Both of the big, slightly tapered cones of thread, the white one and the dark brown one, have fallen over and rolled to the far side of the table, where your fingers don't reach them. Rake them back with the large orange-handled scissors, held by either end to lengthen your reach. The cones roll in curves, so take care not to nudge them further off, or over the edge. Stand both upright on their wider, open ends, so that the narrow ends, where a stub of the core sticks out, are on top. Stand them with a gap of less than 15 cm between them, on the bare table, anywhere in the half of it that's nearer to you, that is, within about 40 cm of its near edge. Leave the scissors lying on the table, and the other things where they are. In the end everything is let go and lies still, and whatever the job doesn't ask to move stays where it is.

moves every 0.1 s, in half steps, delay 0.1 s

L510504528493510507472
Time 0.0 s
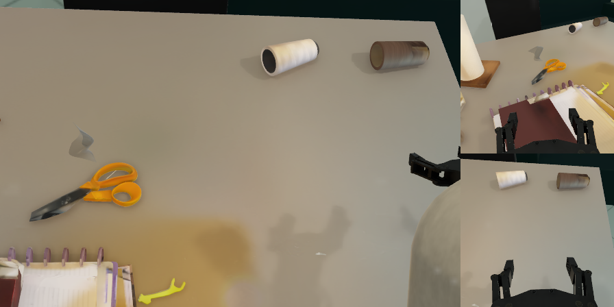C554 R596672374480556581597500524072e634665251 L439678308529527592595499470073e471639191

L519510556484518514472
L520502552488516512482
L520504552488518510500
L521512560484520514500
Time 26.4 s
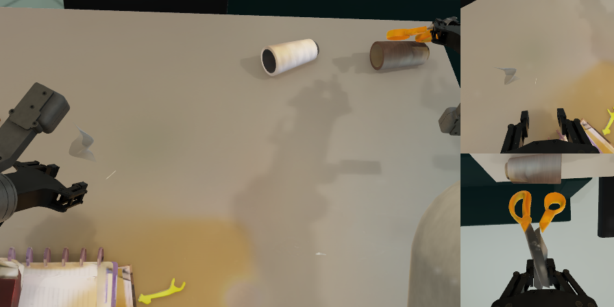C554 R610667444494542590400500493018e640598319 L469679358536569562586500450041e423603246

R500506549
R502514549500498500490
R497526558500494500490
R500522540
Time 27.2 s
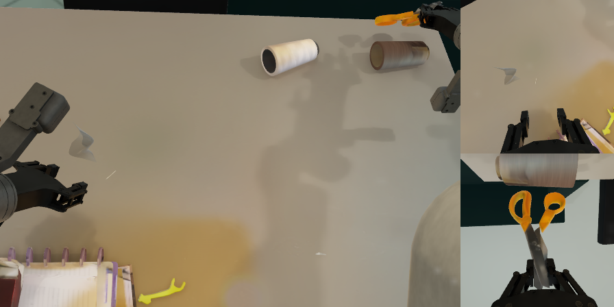C554 R610678456489542590401500488018e624613324 L469679358536569562586500450041e423603246

R506522450496510499490
R497504445496512501490
R498500439496512501490
R494500438496512501490
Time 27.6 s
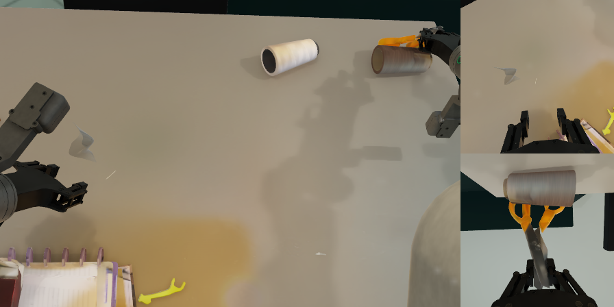C554 R611681446498544590400500498018e634608322 L469679358536569562586500450041e423603246

R493502432496516501490
R488502427498520502490
R487502453500512502490
R485504455498510500490
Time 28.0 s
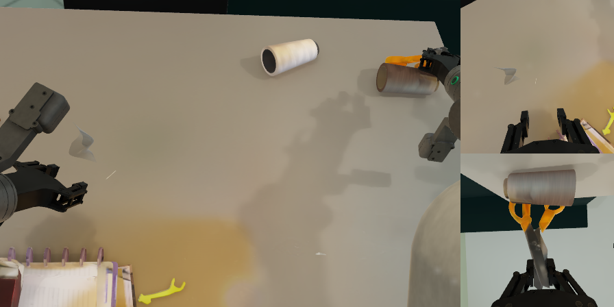C554 R610681433508545589400500509018e640603320 L469679358536569562586500450041e423603246

R492500440500518500490
R485502453500510502490
R483504453498508500490
R490500440498514498490
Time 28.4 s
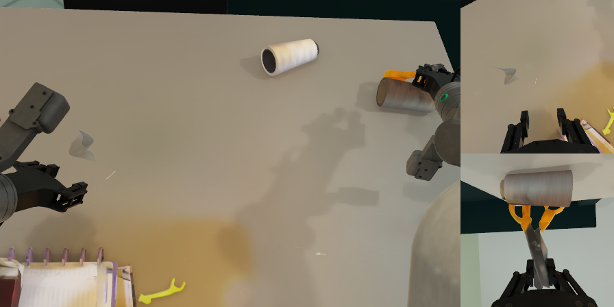C554 R609680424517545588402500519018e641602319 L469679358536569562586500450041e423603246

R483504453498508500490e507504495
R485504453e515504492
R490504438
R488508449498502502490
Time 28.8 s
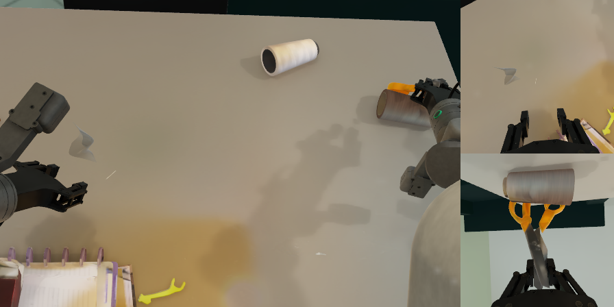C554 R606681413521545587403500523018e643601318 L469679358536569562586500450041e423603246

R488502451
R488500439
R487504453
R493504466
